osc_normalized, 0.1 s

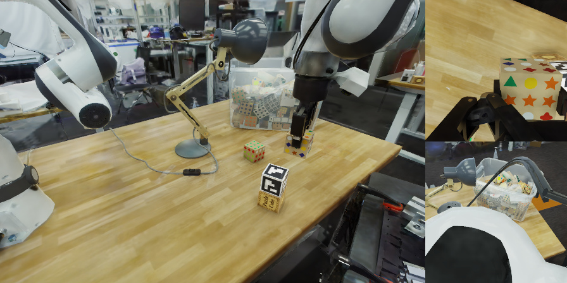R 366 -29 182, 0 0 -100, -7 100 0, 57. Camera 241 478 452, 56 -66 -50, -77 -63 -2

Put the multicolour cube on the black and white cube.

[0.026, 0.089, 0.003, 0.001, -0.001, 0.022, 0.61]
